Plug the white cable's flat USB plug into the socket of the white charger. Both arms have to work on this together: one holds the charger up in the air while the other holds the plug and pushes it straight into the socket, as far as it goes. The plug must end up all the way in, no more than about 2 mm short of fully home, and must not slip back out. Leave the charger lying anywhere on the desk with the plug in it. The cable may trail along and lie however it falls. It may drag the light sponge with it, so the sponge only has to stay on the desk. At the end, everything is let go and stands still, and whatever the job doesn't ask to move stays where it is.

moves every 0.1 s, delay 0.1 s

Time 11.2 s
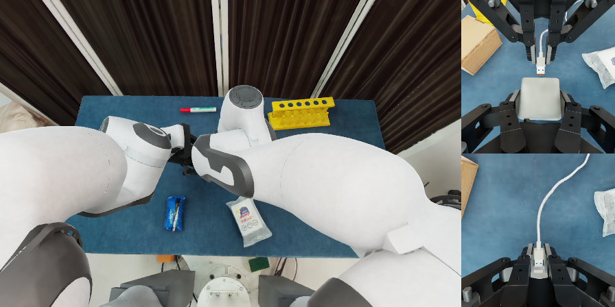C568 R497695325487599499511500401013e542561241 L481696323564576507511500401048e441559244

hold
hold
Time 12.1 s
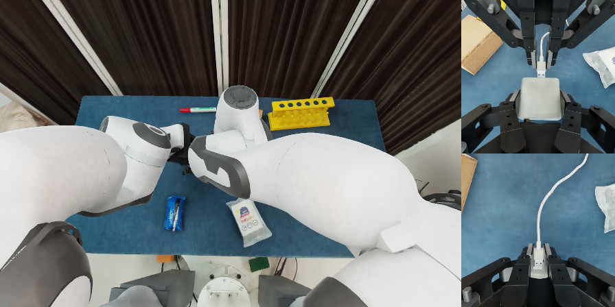C568 R494695325488599499510500401013e541562242 L481696324564576507511500401048e441559245

R496500500
R496500500
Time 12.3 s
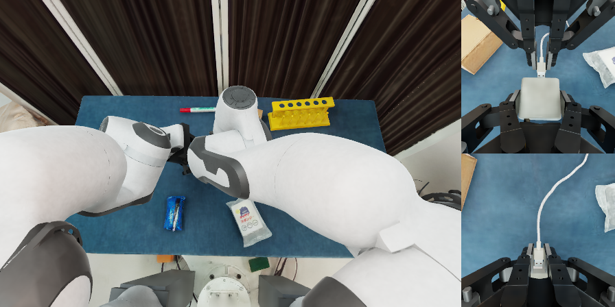C568 R494695325488599499510500401013e541562242 L481696324564576507511500401048e441559245

R495500499
R497500499
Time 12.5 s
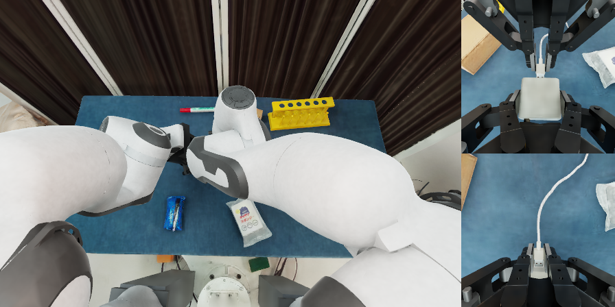C568 R493695325488599499510500401013e540562242 L481696324564576507511500401048e441559245

hold
hold
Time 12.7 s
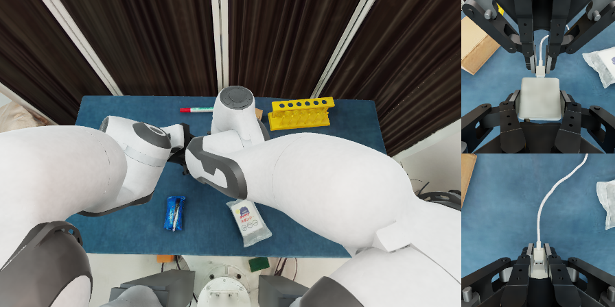C568 R493695325488599499510500401013e540562242 L481696324564576507511500401048e441559245

hold
R497500499
R495500499
R493500499
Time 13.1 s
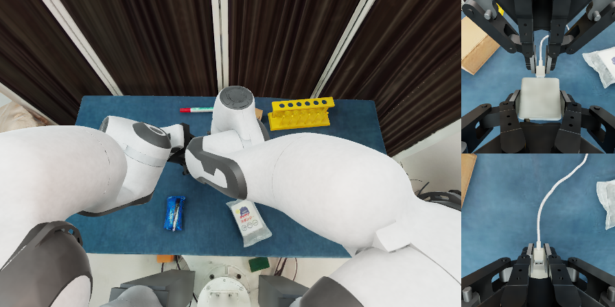C568 R492695325488599499510500401013e540562242 L481696324564576507511500401048e441559245

R491500498
R490500497
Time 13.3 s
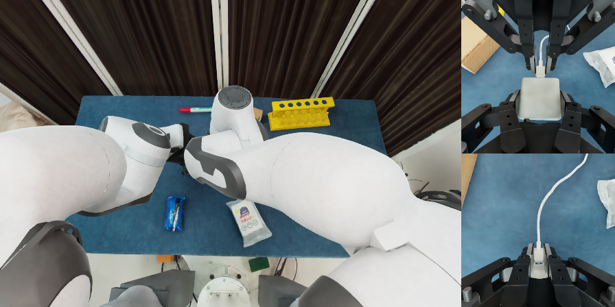C568 R492695325488599499510500401013e540562242 L480696324564577507511500401048e441559245

R488500497 L502500500
R487499497499500502490 L503499500
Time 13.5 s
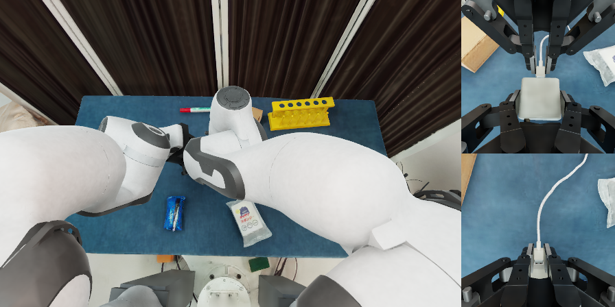C568 R491695325488599499510500401013e540562242 L480697324564577507511500401048e441559245

R486499497 L505499500
R488499496 L506499500
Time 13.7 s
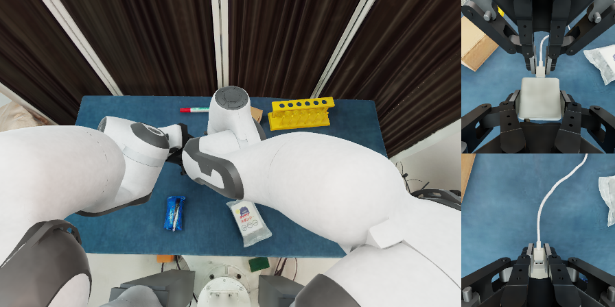C568 R490696325488599499510500400013e539563243 L479697324563577508511500401048e441559245

R489498496 L507498499
R489498497 L507498500
